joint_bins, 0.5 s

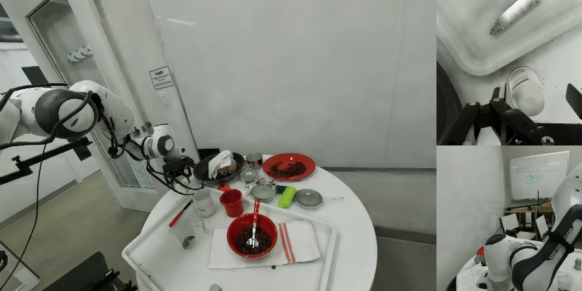R joints 15 52 15 -90 -15 137 -31, 599 320 55, -4 -1 -100, -93 37 3, 68. Camera 290 -461 566, 57 72 -39, 70 -68 -24

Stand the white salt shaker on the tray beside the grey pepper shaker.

129 129 127 127 127 130 129 208
